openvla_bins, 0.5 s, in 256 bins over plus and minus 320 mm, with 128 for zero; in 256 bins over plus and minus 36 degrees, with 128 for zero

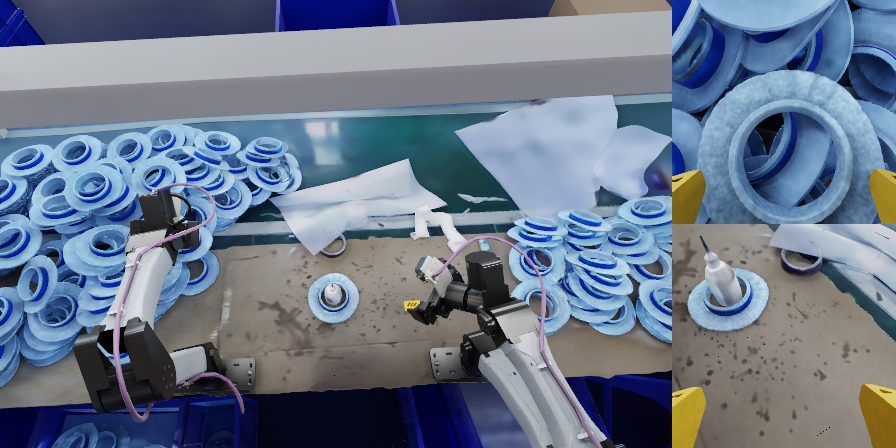R 191 146 857, -65 -6 76, 53 -75 40, 88. L -423 20 911, -45 -7 89, 89 0 45, 92. Camera 956, -2 -48 -88

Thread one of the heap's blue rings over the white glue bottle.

128 128 128 128 128 128 245 126 126 132 127 128 128 255
